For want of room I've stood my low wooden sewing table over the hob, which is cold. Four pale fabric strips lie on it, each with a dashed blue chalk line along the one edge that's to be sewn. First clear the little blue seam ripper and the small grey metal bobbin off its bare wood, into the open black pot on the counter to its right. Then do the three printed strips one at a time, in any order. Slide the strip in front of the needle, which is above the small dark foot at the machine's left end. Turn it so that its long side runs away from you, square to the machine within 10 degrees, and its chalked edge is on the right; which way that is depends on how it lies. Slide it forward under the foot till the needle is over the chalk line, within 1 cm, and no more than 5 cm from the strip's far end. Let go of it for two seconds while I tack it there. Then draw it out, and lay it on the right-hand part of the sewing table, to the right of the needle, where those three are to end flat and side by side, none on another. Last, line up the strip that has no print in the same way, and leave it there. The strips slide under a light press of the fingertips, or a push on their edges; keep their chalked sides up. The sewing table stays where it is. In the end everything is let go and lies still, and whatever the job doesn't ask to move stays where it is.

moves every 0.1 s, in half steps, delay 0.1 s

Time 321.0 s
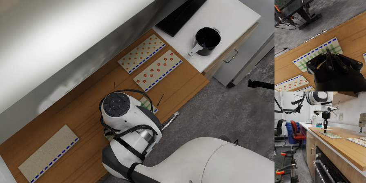C568 R484715294497600499403497477000e562587228

R601526551499520492500
R599524560499512492500
R597526568501506493500
R594524571501502493500
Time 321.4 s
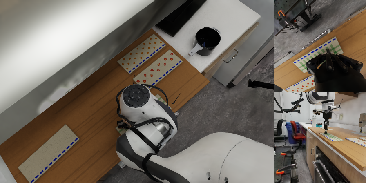C568 R496715299497600498401497487000e567586228

R593526576501500493500
R590524576501498493500
R594526584502496491500e489508532
R608526601502496491500
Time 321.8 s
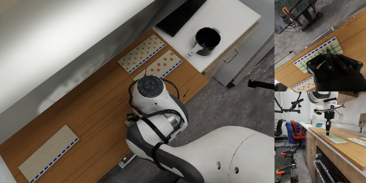C568 R503715304497600498401497488000e569586228

R604530600502498491500
R592526598501496490500e474514546
R601528613501496490500
R575530591499498492500
